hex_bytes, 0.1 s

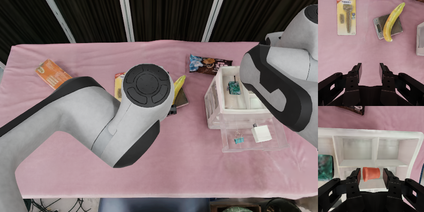R 353 627 316, 11 99 2, 99 -11 5, 42. L -20 586 207, -1 98 21, 100 0 4, 34. Camera 849, 0 93 37, 100 0 0

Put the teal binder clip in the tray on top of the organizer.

8018037DD80080080082C8008008008008008009A6
